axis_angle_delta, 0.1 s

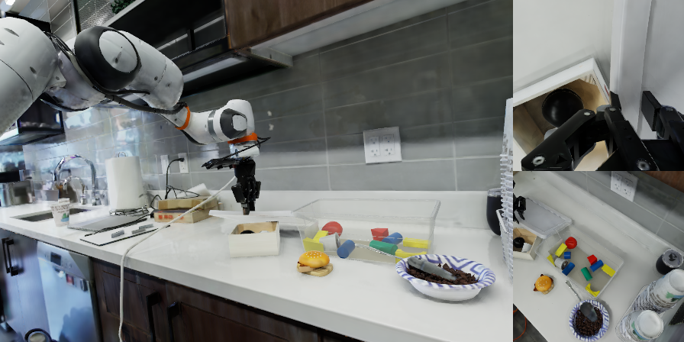R 735 79 97, -2 -1 -100, 100 9 -2, 29. Camera 0 -520 279, 80 60 -6, 59 -80 -10

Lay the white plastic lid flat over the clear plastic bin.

position: 0.3 -0.7 4.4; rotation: -0.99 -0.16 -0.01 5.5; gripper: 0.0
